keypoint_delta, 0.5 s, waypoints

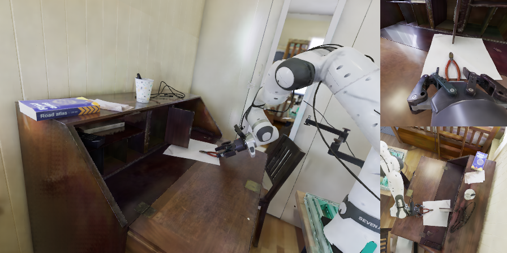R 231 456 950, -85 52 2, 2 1 100, 75. Camera 461, 5 32 95, 99 -17 0

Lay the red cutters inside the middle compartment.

R498519502496498502501496511
